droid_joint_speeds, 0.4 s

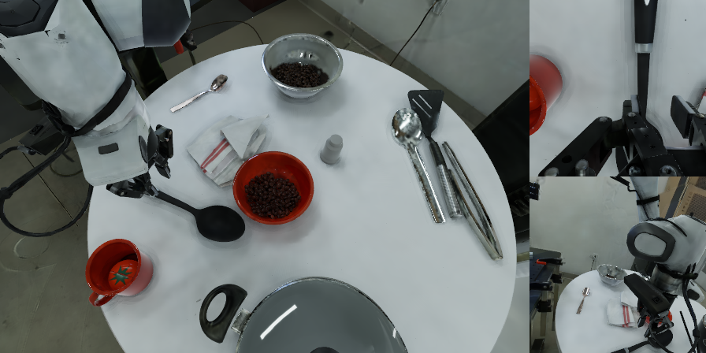R joints -16 36 -8 -119 10 156 -47, 520 -245 109, -1 -1 -100, -26 96 -1, 31. Camera 812 -285 579, -30 34 -89, 75 67 0

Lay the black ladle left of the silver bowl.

[0.00, 0.00, 0.00, 0.00, 0.00, 0.00, 0.00, 0.63]
